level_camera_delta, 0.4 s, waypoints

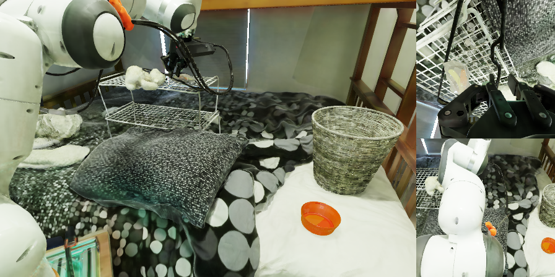R -150 232 965, -30 89 35, -79 -2 -62, 30. Camera 621, -2 49 87, 100 4 0

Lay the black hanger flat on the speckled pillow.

R497520509502502499501
